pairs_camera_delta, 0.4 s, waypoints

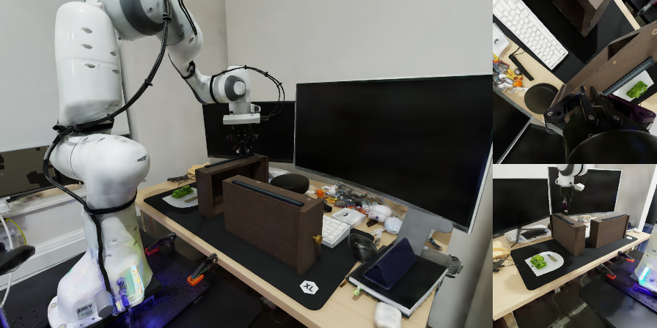R -13 -35 1028, 5 96 29, -100 4 5, 20. Camera 488, -3 -96 -29

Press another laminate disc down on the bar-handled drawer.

position x=+2 y=+3 z=+6 rotation rx=+0.3 ry=-1.5 rz=+0.8
